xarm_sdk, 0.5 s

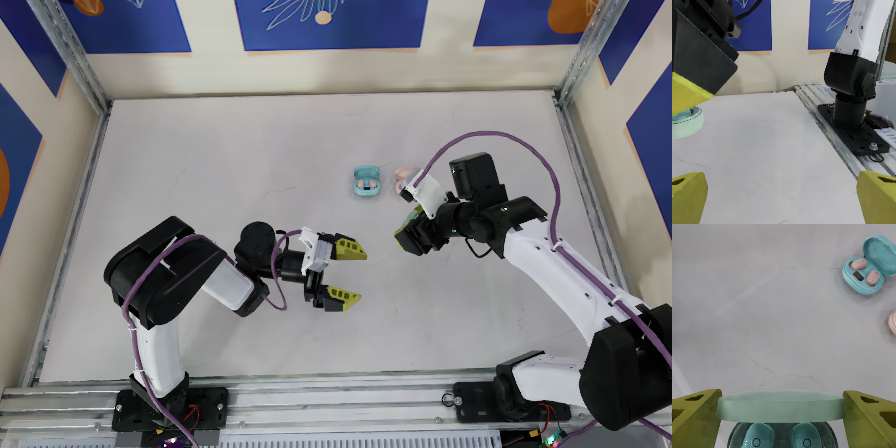R 291 -135 155, 40 55 -73, 78 -62 -4, 60. L 193 -36 138, -19 -98 0, -98 19 1, 73. Camera -179 -1 959, 51 0 -86, -2 -100 -2
right.set_servo_cartesian([290.8, -135.0, 155.4, -176.8, -42.8, 49.3])
right.set_gripper_position(547)
left.set_servo_cartesian([193.3, -36.5, 138.5, 112.0, -89.3, -32.9])
left.set_gripper_position(665)

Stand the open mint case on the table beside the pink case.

right.set_servo_cartesian([357.8, -177.6, 126.7, -177.5, -41.7, 31.1])
right.set_gripper_position(503)
left.set_servo_cartesian([193.4, -36.5, 138.2, 112.2, -89.3, -33.1])
left.set_gripper_position(668)
